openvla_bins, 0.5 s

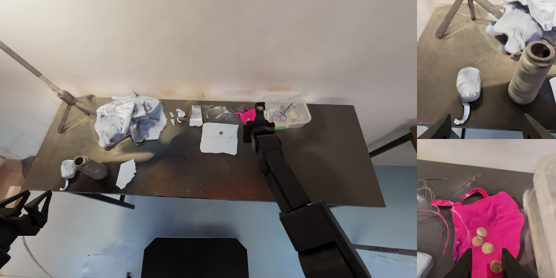R 163 -59 720, -4 -45 89, 100 -9 0, 23. L -445 145 503, 1 -57 82, 100 -1 -1, 55. Camera 659, -2 -43 -90

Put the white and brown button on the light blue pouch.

130 128 128 128 126 131 62 128 128 128 128 128 128 142
